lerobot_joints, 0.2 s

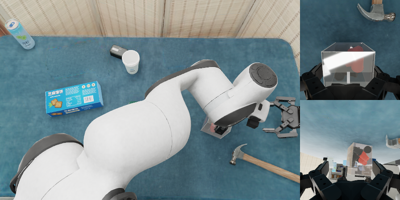R joints -44 39 6 -103 45 98 -17, 510 -433 94, 12 86 -49, -99 9 -9, 85. L joints -28 47 -25 -82 21 124 10, 498 -276 92, -1 0 -100, -92 39 1, 85. Camera 245 -27 865, 38 2 -93, 4 -100 0
{"right_j1.pos": -44.2, "right_j2.pos": 38.8, "right_j3.pos": 5.7, "right_j4.pos": -103.0, "right_j5.pos": 45.4, "right_j6.pos": 97.7, "right_j7.pos": -16.8, "right_grip.pos": 100, "left_j1.pos": -27.7, "left_j2.pos": 47.1, "left_j3.pos": -24.6, "left_j4.pos": -81.7, "left_j5.pos": 21.0, "left_j6.pos": 123.9, "left_j7.pos": 10.3, "left_grip.pos": 100}

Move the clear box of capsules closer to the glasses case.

{"right_j1.pos": -44.2, "right_j2.pos": 38.8, "right_j3.pos": 5.7, "right_j4.pos": -103.0, "right_j5.pos": 45.4, "right_j6.pos": 97.7, "right_j7.pos": -16.8, "right_grip.pos": 100, "left_j1.pos": -27.7, "left_j2.pos": 46.4, "left_j3.pos": -24.3, "left_j4.pos": -82.6, "left_j5.pos": 21.0, "left_j6.pos": 124.1, "left_j7.pos": 10.3, "left_grip.pos": 100}
